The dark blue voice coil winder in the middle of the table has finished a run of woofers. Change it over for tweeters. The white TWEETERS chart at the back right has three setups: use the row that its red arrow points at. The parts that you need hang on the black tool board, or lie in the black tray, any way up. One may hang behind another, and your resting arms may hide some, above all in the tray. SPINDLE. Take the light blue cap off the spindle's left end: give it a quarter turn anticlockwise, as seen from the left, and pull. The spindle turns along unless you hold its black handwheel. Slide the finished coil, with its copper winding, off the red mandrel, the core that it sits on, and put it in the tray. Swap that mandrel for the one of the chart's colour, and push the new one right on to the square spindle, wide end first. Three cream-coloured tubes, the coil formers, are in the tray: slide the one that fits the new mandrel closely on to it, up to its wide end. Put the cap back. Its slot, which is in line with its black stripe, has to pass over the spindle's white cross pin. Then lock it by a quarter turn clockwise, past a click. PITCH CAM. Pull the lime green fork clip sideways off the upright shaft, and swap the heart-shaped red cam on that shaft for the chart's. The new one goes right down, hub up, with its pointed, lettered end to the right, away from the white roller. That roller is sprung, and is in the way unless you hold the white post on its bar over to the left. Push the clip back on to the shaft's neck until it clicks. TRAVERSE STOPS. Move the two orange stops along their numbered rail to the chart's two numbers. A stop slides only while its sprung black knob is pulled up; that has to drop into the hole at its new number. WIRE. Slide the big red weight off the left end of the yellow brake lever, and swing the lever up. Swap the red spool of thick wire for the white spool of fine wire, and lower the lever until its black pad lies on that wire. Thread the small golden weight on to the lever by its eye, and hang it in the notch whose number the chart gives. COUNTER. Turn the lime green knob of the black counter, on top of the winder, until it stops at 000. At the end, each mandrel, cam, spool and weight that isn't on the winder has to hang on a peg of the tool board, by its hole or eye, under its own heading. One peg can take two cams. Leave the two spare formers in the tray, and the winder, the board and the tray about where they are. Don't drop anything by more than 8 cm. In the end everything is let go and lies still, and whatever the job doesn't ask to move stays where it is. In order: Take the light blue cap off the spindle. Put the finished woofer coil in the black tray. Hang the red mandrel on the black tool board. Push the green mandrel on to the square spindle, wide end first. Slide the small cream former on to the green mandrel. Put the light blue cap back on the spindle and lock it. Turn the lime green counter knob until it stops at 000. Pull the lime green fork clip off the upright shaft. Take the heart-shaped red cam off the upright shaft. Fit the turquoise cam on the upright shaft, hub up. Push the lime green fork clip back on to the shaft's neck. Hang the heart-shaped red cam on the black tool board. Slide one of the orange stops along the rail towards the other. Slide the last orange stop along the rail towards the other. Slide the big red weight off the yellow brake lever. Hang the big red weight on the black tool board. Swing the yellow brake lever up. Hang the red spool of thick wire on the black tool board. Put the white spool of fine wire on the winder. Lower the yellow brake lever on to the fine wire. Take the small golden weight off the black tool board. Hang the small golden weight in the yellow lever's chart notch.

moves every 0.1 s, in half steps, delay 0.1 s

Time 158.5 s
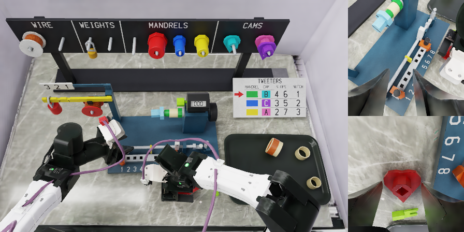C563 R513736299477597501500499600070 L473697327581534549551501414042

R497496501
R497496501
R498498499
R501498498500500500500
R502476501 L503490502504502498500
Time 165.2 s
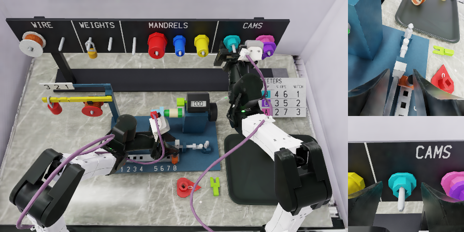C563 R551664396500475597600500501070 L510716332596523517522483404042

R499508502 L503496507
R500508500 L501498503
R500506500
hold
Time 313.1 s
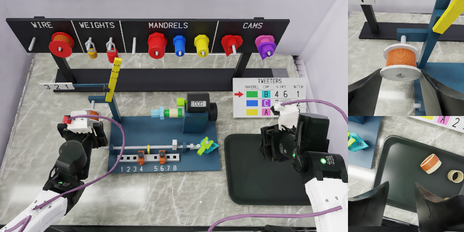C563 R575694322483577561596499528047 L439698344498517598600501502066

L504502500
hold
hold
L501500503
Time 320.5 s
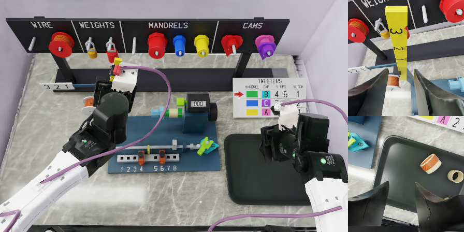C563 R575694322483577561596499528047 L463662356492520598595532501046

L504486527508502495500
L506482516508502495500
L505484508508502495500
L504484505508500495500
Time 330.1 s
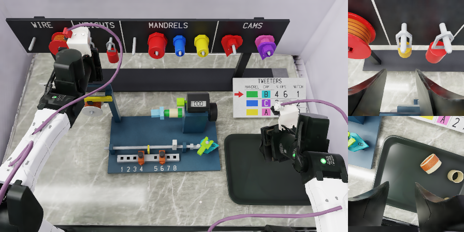C563 R575694322483577561596499528047 L439673383497533594600505501052

L509498508505504492500
L509498508505502492500
L507500507503502492500
L504504505
L502508501
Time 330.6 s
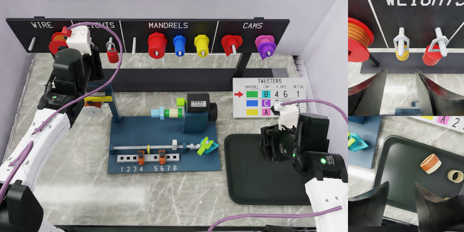C563 R575694322483577561596499528047 L440671384499531595600502500052

L500508500
L501504498
L499504497
L499506497
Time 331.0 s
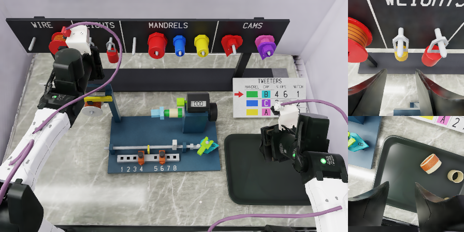C563 R575694322483577561596499528047 L440672384500531595600501500052

L499506497
L499506497
L499504497
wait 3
L500502514505502503500
L500502529511504505500
L499510542509504504500
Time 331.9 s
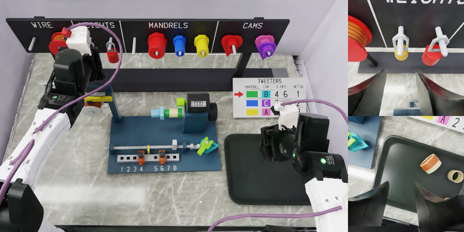C563 R575694322483577561596499528047 L440672385500530595600501500052

L497518548507504504500
L496514547
L497498546505502503500
L501474539509502501500
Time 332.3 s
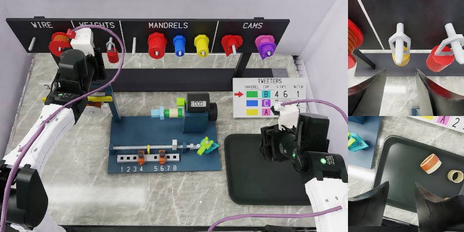C563 R575694322483577561596499528047 L440680390500532595600502499052

L503458533512502500500
L500456522512502500500
L499462516511502502500
L499466513509502501500
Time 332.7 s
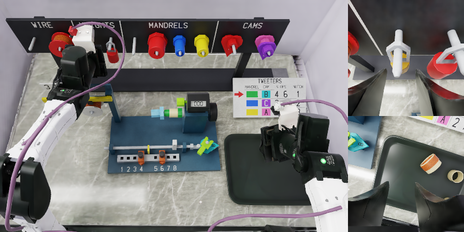C563 R575694322483577561596499528047 L440680393500532595600502499052

L499468513509502501500
L500468514509502501500
L500472512508502503500
L500480507506502502500
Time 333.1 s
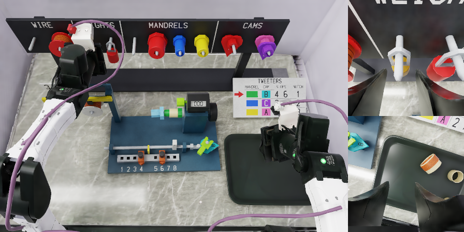C563 R575694322483577561596499528047 L440678394501530596600502499052

L501492503
hold
hold
hold
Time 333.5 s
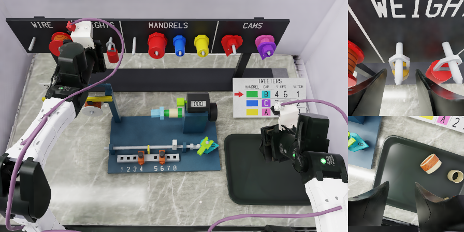C563 R575694322483577561596499528047 L440676395501527596600502498052

L500502500500500500460
L500502500500500500460
L500502500500500500460
L500502500500500500474
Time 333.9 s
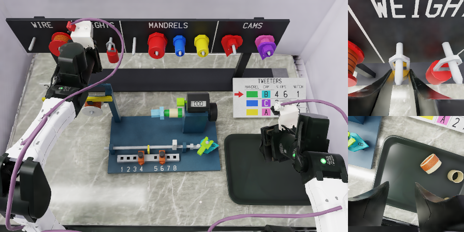C563 R575694322483577561596499528047 L440676395501527596600503498027

L500502500500500500474
L501502498500500500474
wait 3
L501504498498500499490
L499492497
L499480497500500500490
L499472497
L499466497503500499490
L500472500501500498490
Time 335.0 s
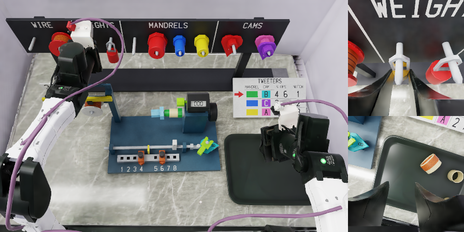C563 R575694322483577561596499528047 L440676395501528596600503498027

L500482500
L500484500
L500484500
L500484500
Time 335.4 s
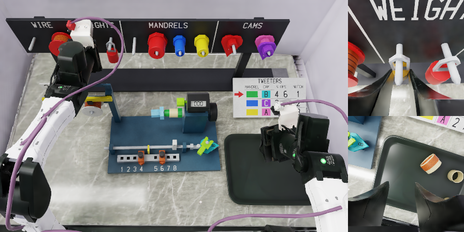C563 R575694322483577561596499528047 L440675395501528596600503498027

L498484499
L500484500
L500484500
L498488499
L498492499
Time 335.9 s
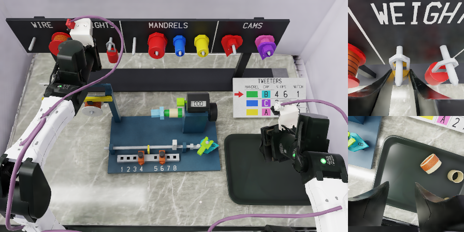C563 R575694322483577561596499528047 L440674395502527596600503498027

hold
hold
L501496498
L501494498
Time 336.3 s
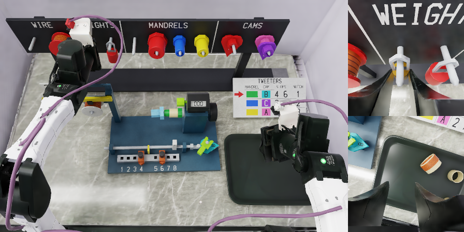C563 R575694322483577561596499528047 L440674395501528596600502498027

L501494498
L501496498
L501494498
L501496498
L501496498
L500496500
L500496500
L500496500
L500496500
L500496500
L500496500
hold
L500496500
L504496476500498500490
L507496452
L506496435
L505498429
L508504432497500501490
L508522432492502502490
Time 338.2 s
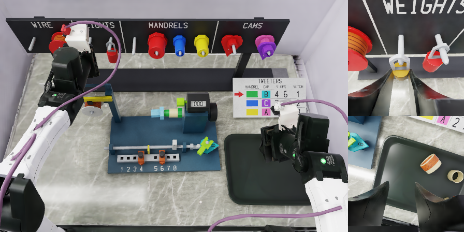C563 R575694322483577561596499528047 L440671386502527596600501497027

L481518416486510503490
L454508399483516504490
L432488384485520505490
L418476380488520504490
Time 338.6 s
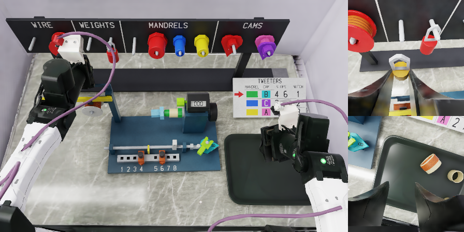C563 R575694322483577561596499528047 L437667374506528596600500493027

L426492390490522505490
L440518402487526506490
L446560422487526506490
L450584437487526506490
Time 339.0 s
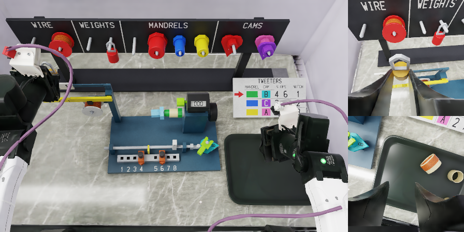C563 R575694322483577561596499528047 L421655357509522597599502490027

L453610451488524507490
L455614459493524507490
L456626469496524507490
L453632477500522507490
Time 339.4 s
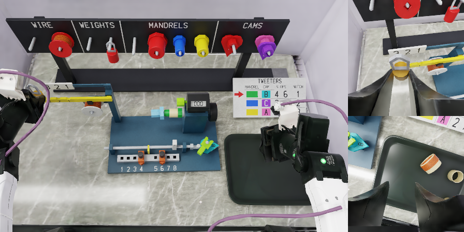C563 R575694322483577561596499528047 L410668348514526595599502485027

L455640481502522508490
L456646483503522509490
L457652486503522509490
L456658483503522509490
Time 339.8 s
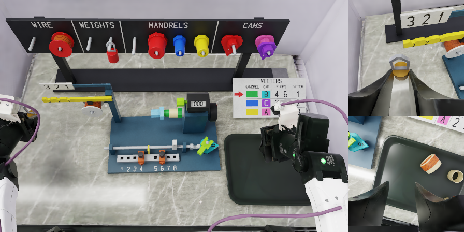C563 R575694322483577561596499528047 L400688343517527595598503482027

L458658480502522508490
L459658478502520508490
L466648478503518507490
L475644477502516504490
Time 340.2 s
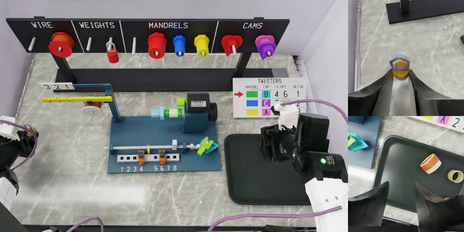C563 R575694322483577561596499528047 L390712340520530593598503478027

L494620480501514503490
L508602484500510500490
L521572485498510499490
L526556486498510496490
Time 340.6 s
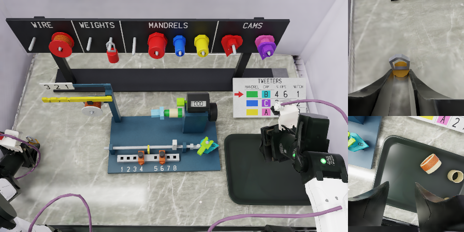C563 R575694322483577561596499528047 L385729338521531593597503477027

L523538491496510495490
L518530495497508493490
L520530491495508492490
L520528491495508492490
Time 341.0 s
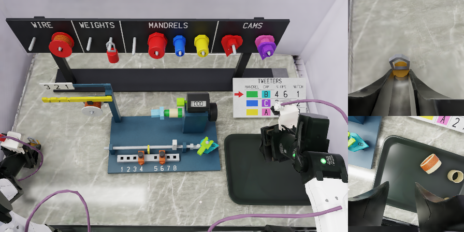C563 R575694322483577561596499528047 L385731338521530593597504477027

L520526491495508492490
L520526491495508492490
L520526491495508492490
L520526491494508491490
L518524490494506494490
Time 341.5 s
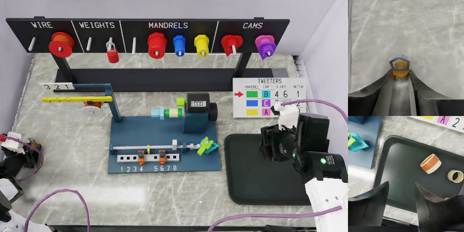C563 R575694322483577561596499528047 L386732338522530593597504476027

L514516493496504495490
L510510495
L509510494
L508508495
